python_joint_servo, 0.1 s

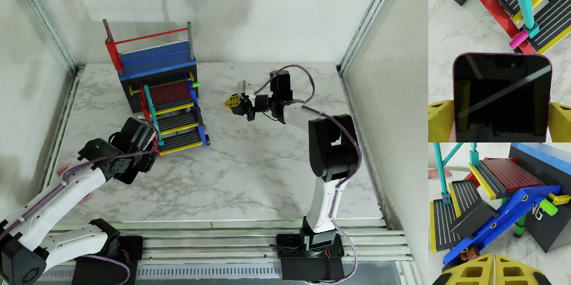R joints 13 113 72 6 -66 -41, 426 -64 167, 16 96 -24, 98 -12 15, 0. L joints -33 62 55 -54 -23 -1, 248 215 180, 58 7 -81, -36 -87 -33, 71. Camera -170 -5 946, 50 -1 -87, -1 -100 1
right.servo_j([0.220, 1.966, 1.252, 0.107, -1.145, -0.710])
right.gripper.move(0.000)
left.servo_j([-0.576, 1.081, 0.952, -0.944, -0.409, -0.011])
left.gripper.move(0.071)

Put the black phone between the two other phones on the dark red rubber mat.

left.servo_j([-0.705, 1.183, 1.180, -1.027, -0.369, 0.153])
left.gripper.move(0.031)
